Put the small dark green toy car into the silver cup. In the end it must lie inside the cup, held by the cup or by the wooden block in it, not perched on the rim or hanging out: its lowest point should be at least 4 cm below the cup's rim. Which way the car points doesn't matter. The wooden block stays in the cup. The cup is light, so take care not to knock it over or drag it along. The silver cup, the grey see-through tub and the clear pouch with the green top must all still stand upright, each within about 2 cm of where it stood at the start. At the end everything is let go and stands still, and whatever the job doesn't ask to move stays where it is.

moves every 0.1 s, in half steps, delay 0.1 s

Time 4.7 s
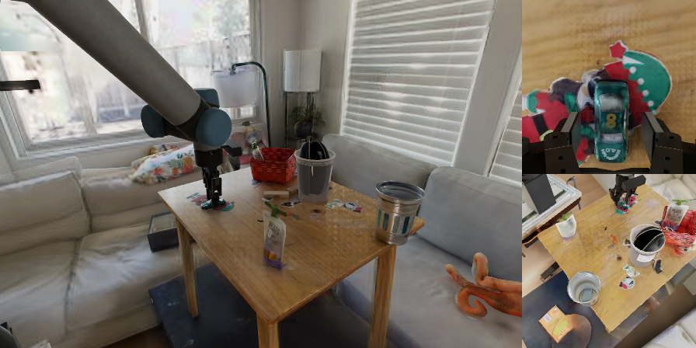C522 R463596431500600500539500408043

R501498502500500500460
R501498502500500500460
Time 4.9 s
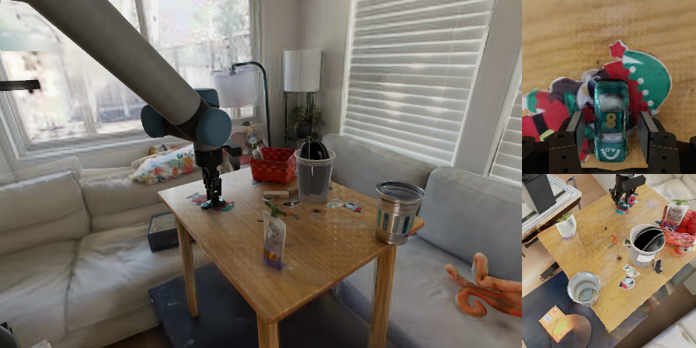C522 R463596431500600500539500408028

R501498502500500500472
R501498502500500500476
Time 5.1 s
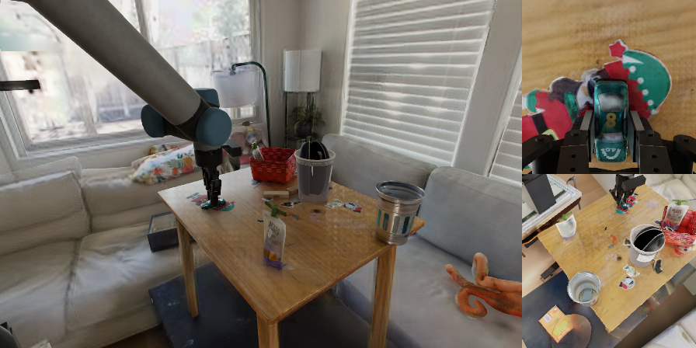C522 R463596431500600500539500408024

R501498502500500500476
R504490499500498500476
R512470490500488500490
R524438478500476500490
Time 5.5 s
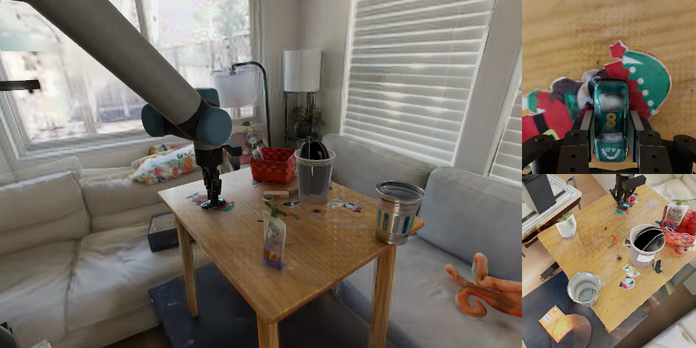C522 R463595431499600500540500408024

R532404464500462500490
R538376451500450500490
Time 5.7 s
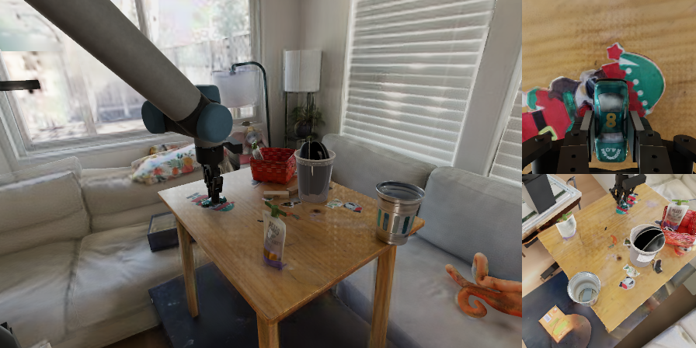C522 R465589429499600500547500412024

R539358440500444500490
R535356435502442499490
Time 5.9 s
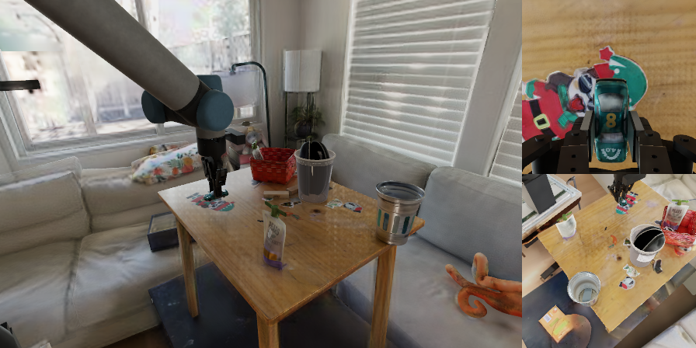C522 R468581425499600500557500418024

R529368438502446499490
R521396450500458500490
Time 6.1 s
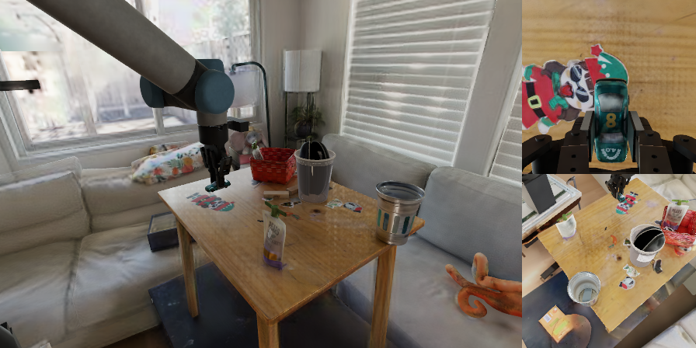C522 R470573422500600500566500425024

R512430464500470500490
R506458479500482500490
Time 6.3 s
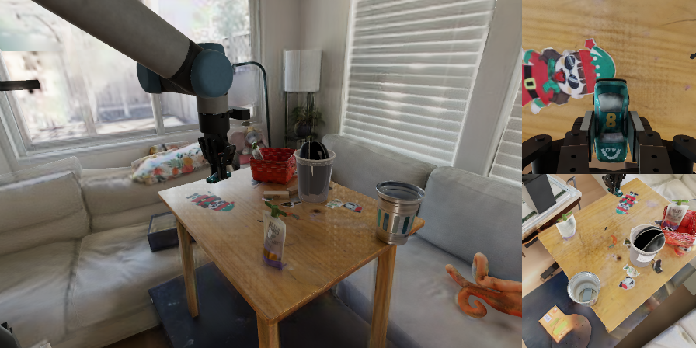C522 R471568419500600500571500429024

R503478487500490500490
R501490494
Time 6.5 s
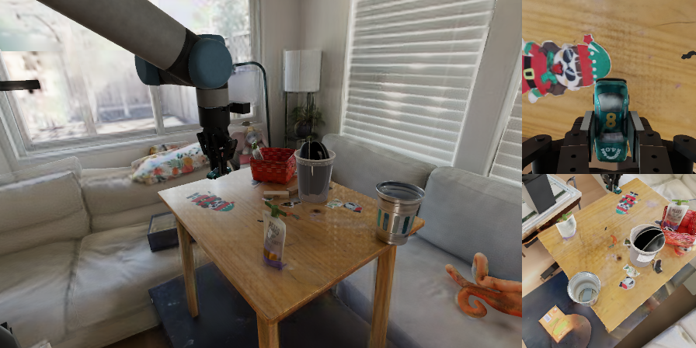C522 R471566418500600500573500432024

R500496497
hold
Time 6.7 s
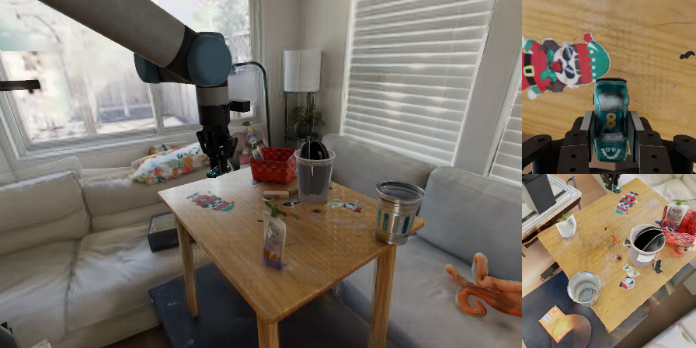C522 R471566418500600500574500432024

hold
hold
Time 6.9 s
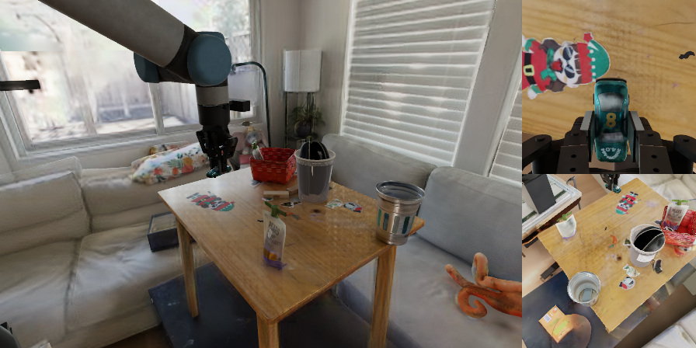C522 R471566418500600500574500432024

hold
R511498501
R542494504500496500490
R590486507500488500490
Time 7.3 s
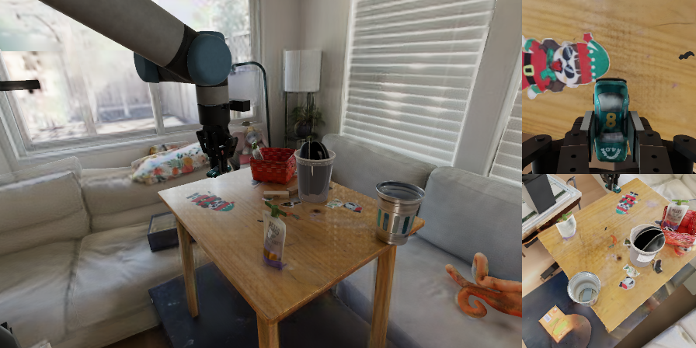C522 R473565418500600500574500433024

R649478506500480500490
R706474501500472500490
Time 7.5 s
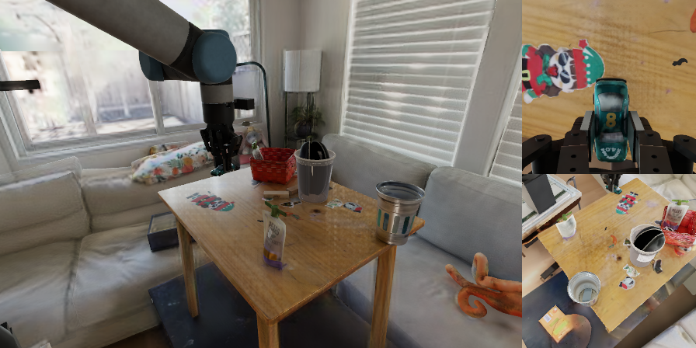C522 R477564419500600500576500435024

R756470486500466500490
R711478484498472501490
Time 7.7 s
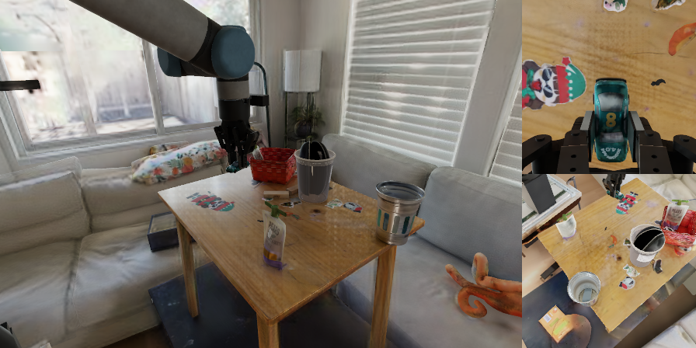C522 R495561419500600500581500441024

R737480466498468501490
R758484444498464501490
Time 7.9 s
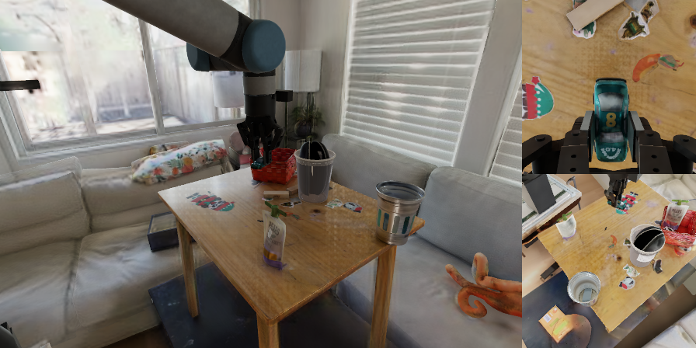C522 R505560418500600500583500445024

R709490450498472501490
R734492427500468500490
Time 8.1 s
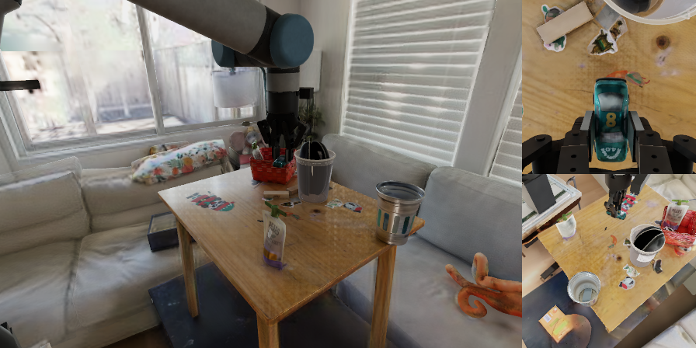C522 R520559415500600500587500451024

R744496404500466500490
R694500418500472500490
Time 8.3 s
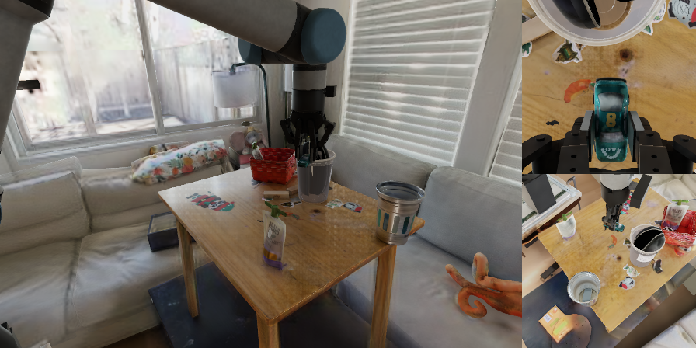C522 R537558409500600500591500458024

R703502401498470501490
R695506389498470501490
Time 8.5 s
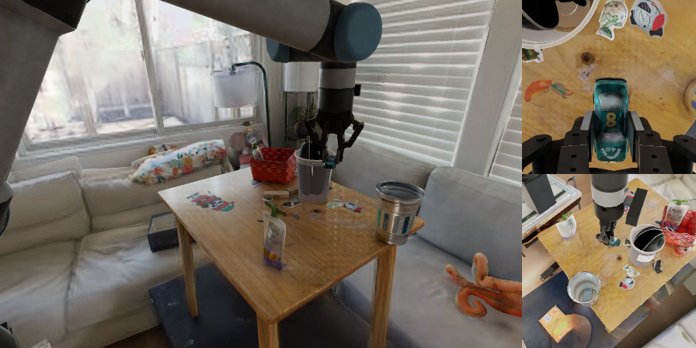C522 R546557405501600500593500462024

R691510380498470501490
R670512383498472501490
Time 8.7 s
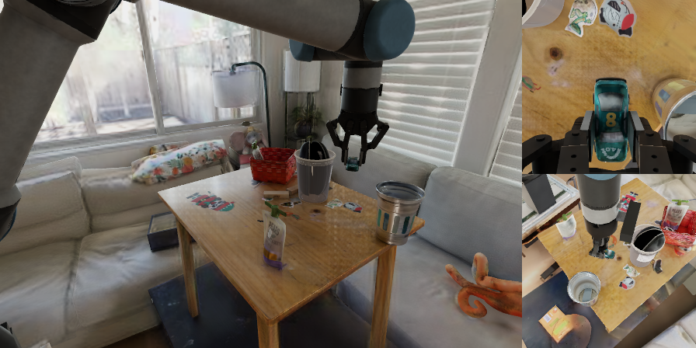C522 R560557397500600500595500470024

R628514404500478503490
R584512435501486502490
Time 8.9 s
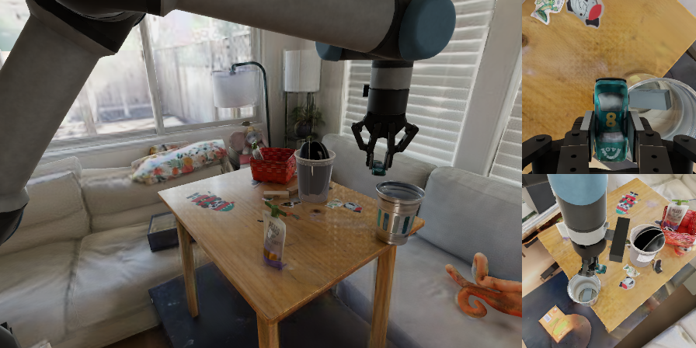C522 R568557391500600500597500474024

R548512461501492502490
R525510480
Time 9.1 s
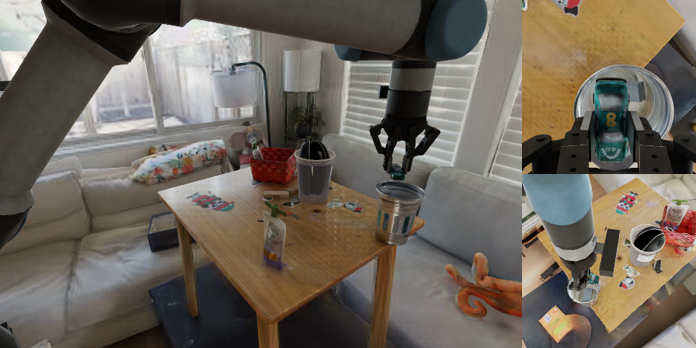C522 R573557387500600500597500477024

R511510491
R505510496
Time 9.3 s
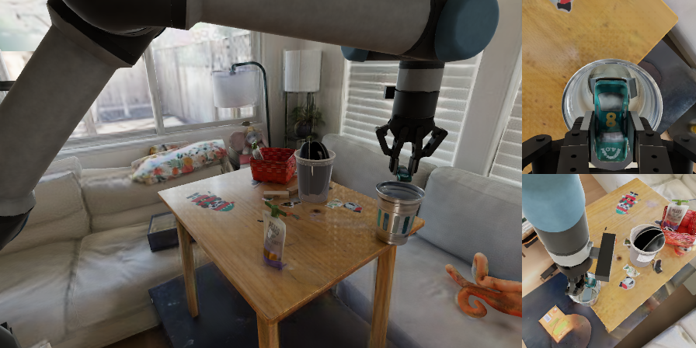C522 R573557387500600500597500477024

R502510499
R500508500
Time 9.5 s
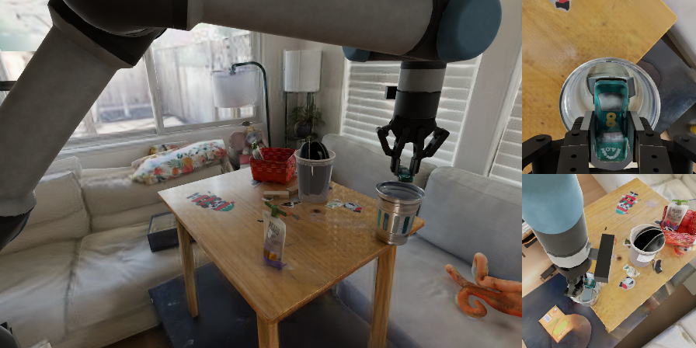C522 R574558386500600500597500477024

R500506500
R500504500
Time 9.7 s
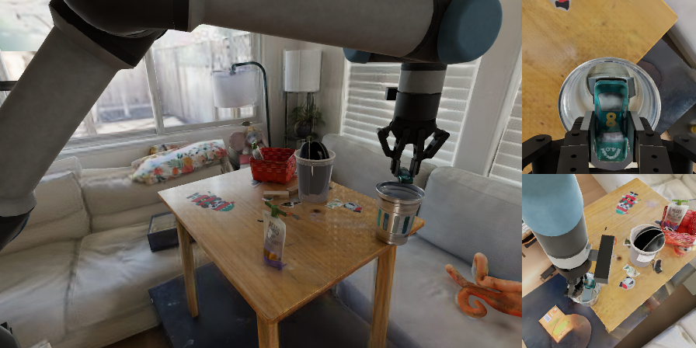C522 R574559386500600500597500477024

hold
hold
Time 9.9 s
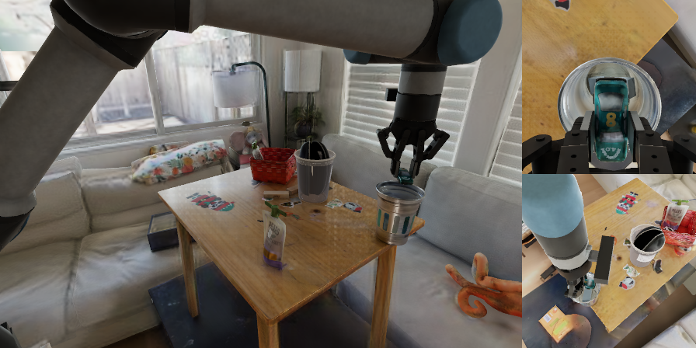C522 R574559386500600500597500477024

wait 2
R500532500
R499592498
R496624498
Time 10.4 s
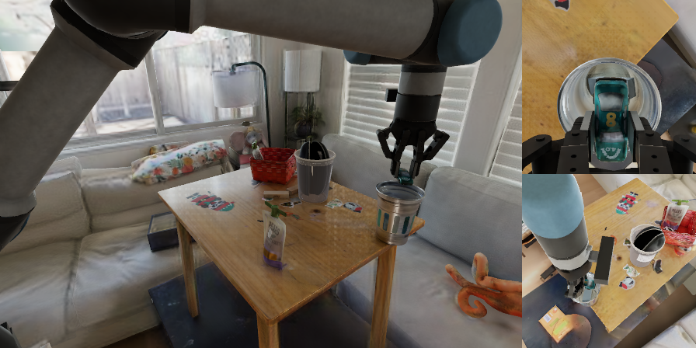C522 R574562386500600500597500477024

R496610498
R494580499
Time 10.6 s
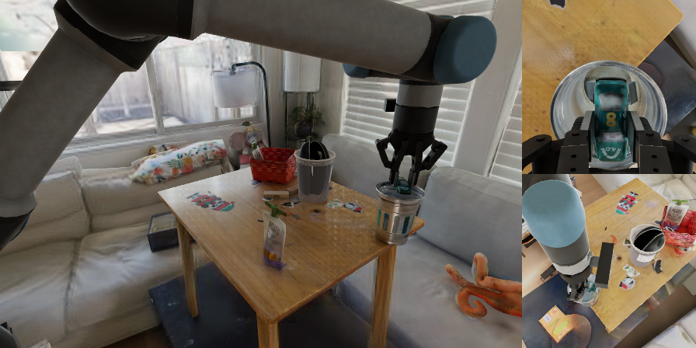C522 R574568386500600500597500477024

R496548498
R496526498
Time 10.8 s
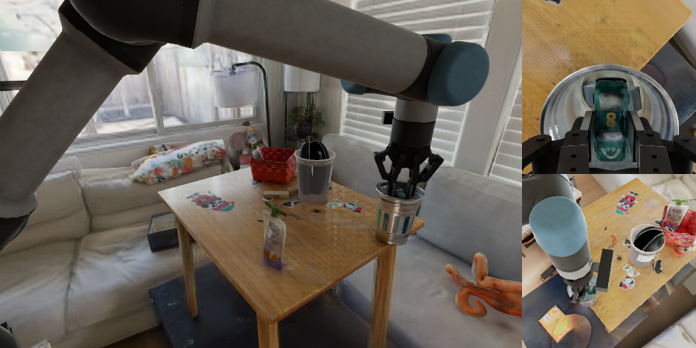C522 R574572386500600500597500477024

R496514498
R497508500
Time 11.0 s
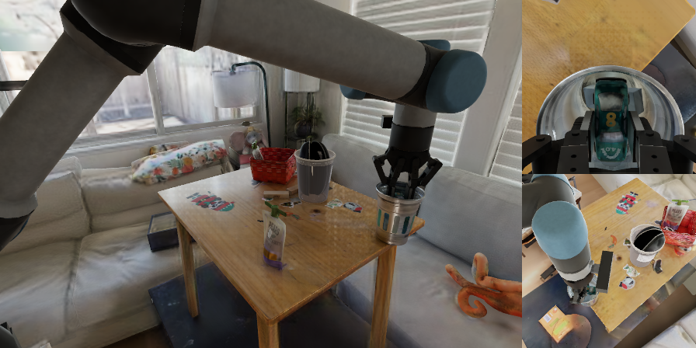C522 R573574386500600500597500477024

hold
hold
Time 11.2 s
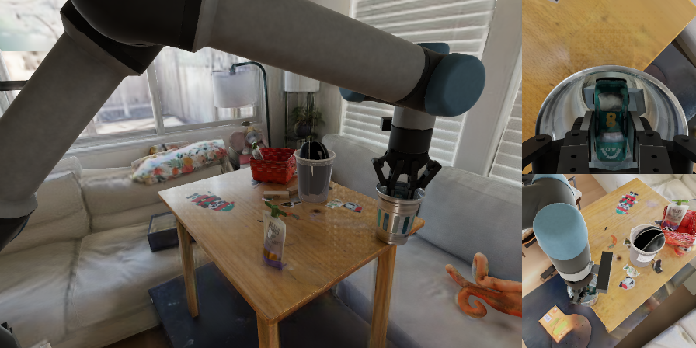C522 R573575386500600500597500477024

hold
hold
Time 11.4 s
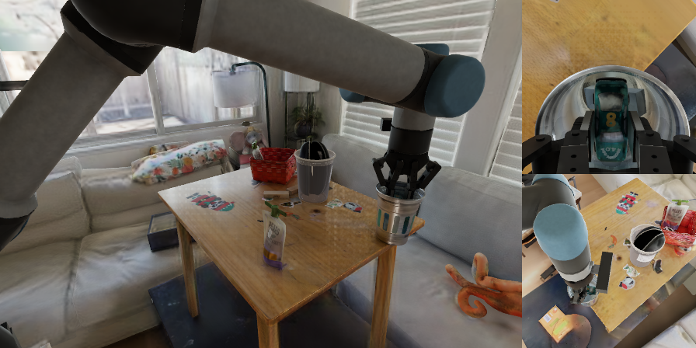C522 R573575386500600500597501477024

hold
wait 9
R500500500500500500514
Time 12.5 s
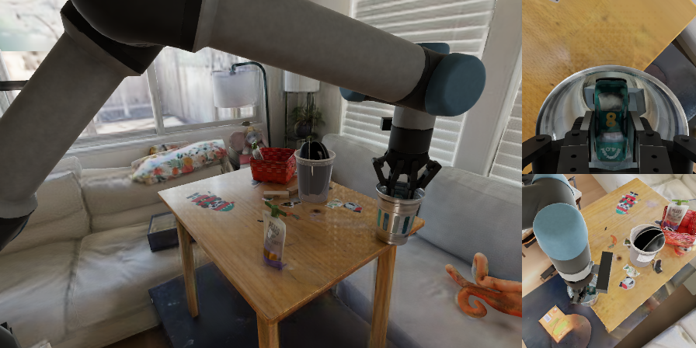C522 R573574386500600500597500477024

R500500500500500500508
R500500500500500500508
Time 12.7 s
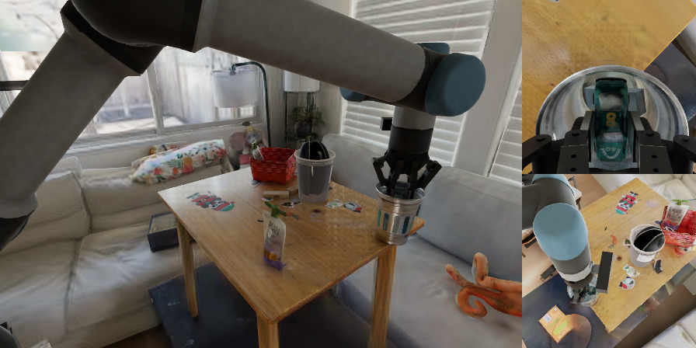C522 R573574386500600500597500477024

R500498500500500500508
R500486500500500500508
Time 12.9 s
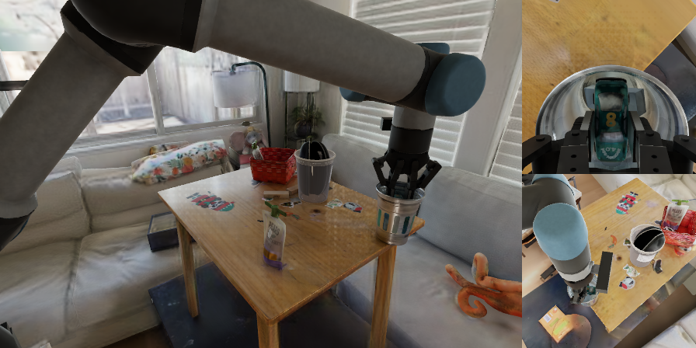C522 R573574386500600500597500477035

R500476500
R500464500
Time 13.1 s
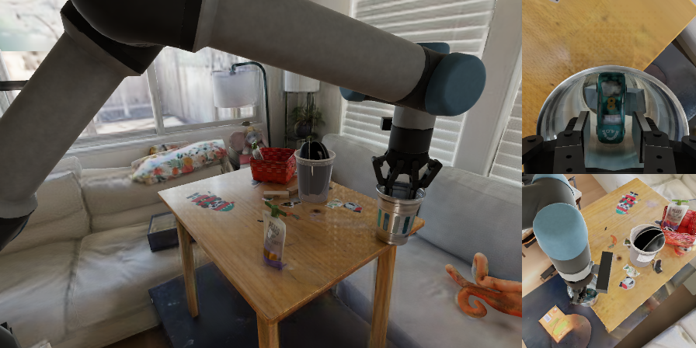C522 R573574386500600500597501477032

R500454500
R500452500
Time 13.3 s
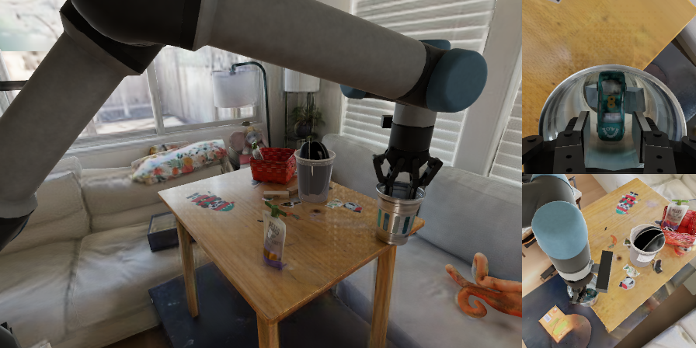C522 R573571386499600500597501477032

R500448500
R500446500
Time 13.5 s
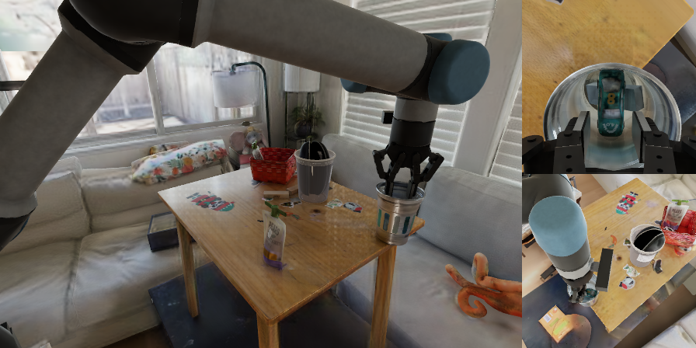C522 R573569386499600500597501477032

R500446500
R500444500
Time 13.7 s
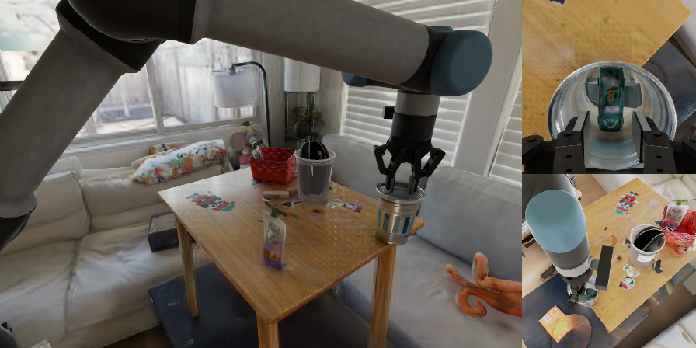C522 R573566386499600500597501477032

R500444500
R500450500
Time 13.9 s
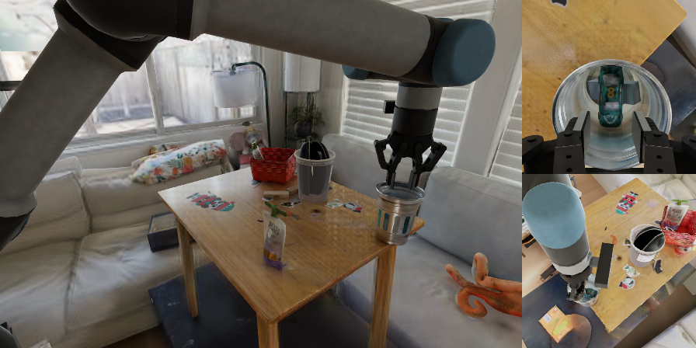C522 R573564386499600500597501477032

R500450500
R500450500
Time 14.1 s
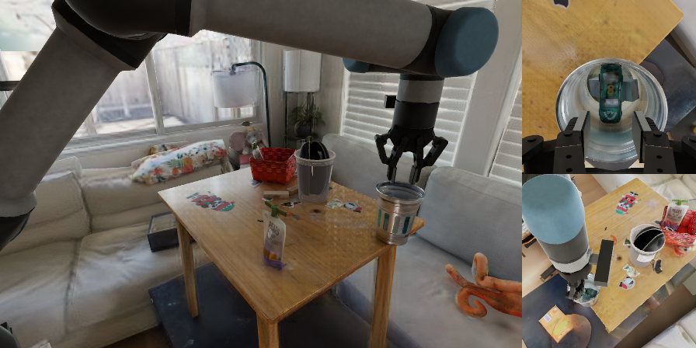C522 R573560386499600500597501477032

R500454500
R497460500
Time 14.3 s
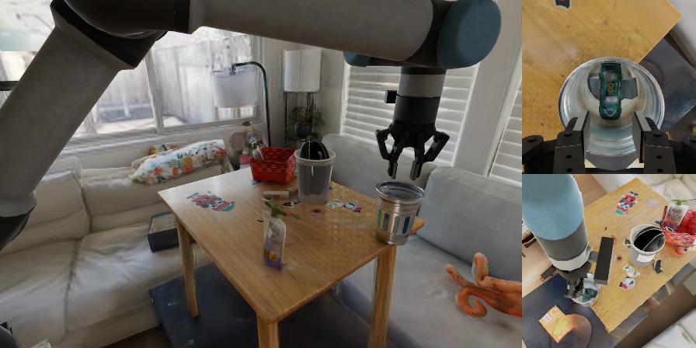C522 R573559386499600500597501477032

R497468500
R497474500499500498540
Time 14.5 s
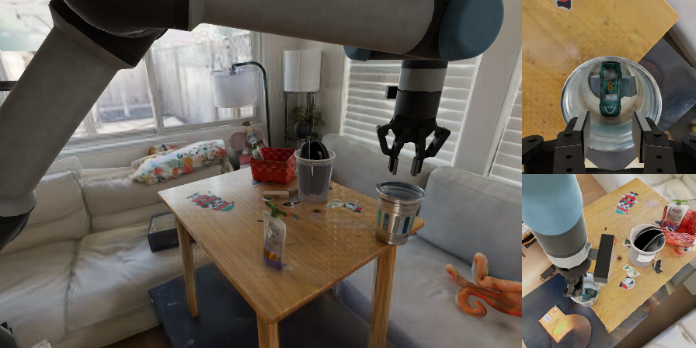C522 R573557386499600500597501477032

R500480500499500498540
R500486500499500498540
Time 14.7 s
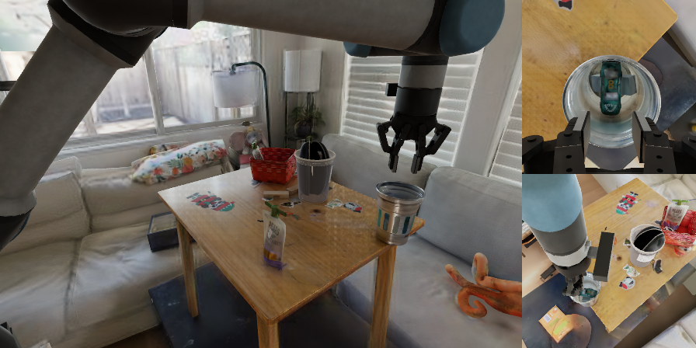C522 R573556386499600500597501477032

R500488500500500500540
R498492501500500500540
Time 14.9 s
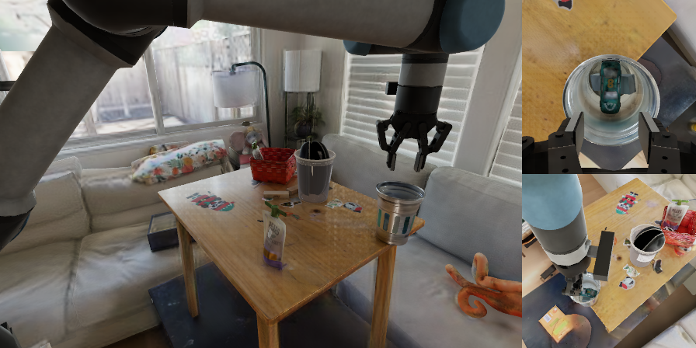C522 R573555386500600500597500477057

R498492501500500500528
R498494501500500500513
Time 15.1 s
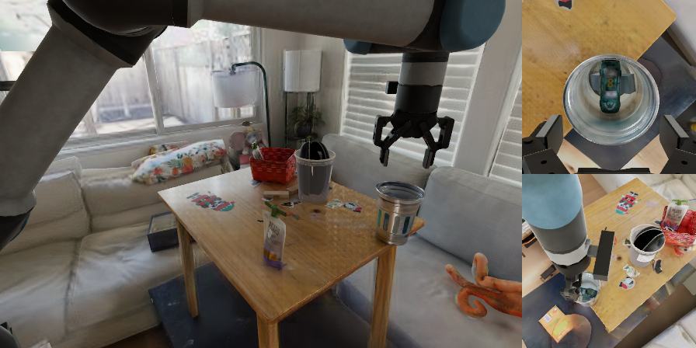C522 R573555386499600500597500477072

R498496501500500500513
R500498500500500500508
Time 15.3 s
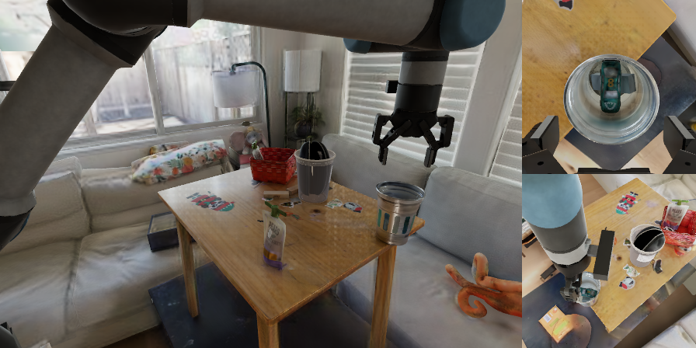C522 R573554386499600500597500477084

hold
hold
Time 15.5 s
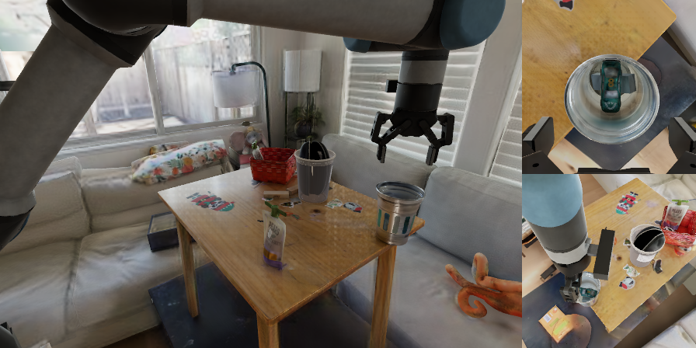C522 R573554386499600500597500477085

hold
hold
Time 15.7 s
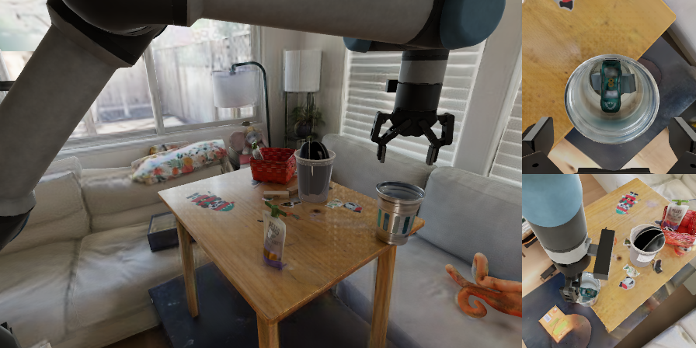C522 R573554386499600500597500477085

hold
hold
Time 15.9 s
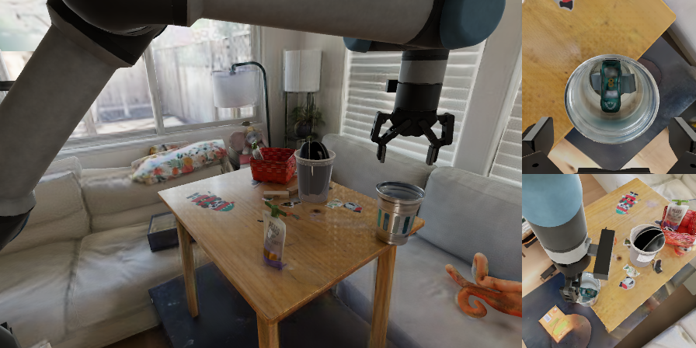C522 R573554386499600500597500477085

hold
hold
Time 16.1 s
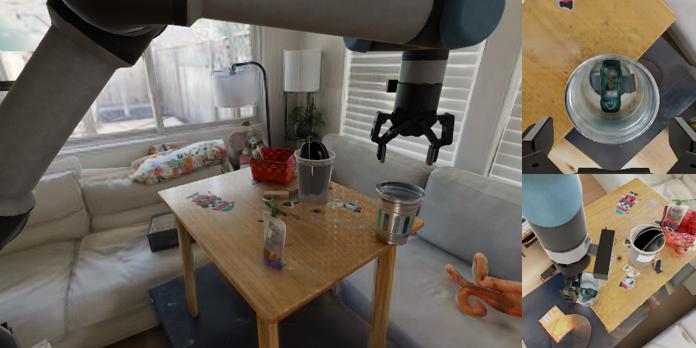C522 R573554386499600500597500477085

hold
hold
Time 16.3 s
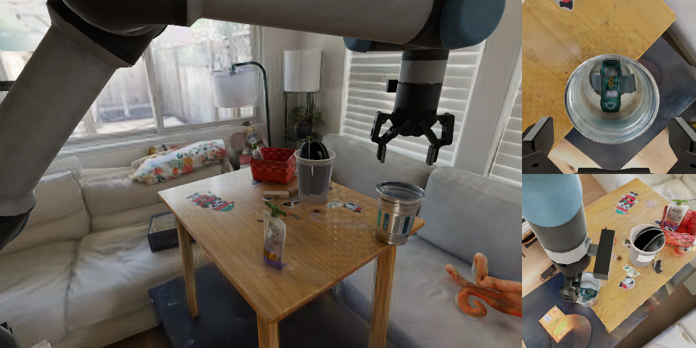C522 R573554386499600500597500477085

hold
hold
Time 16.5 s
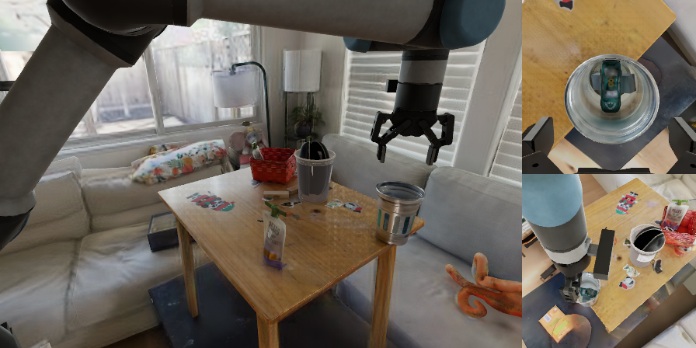C522 R573554386499600500597500477085

hold
hold
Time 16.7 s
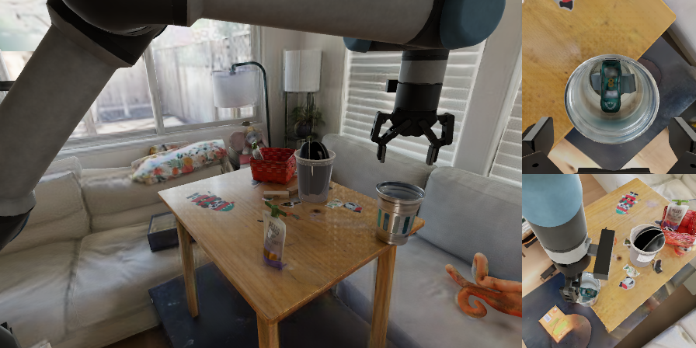C522 R573554386499600500597500477085

done
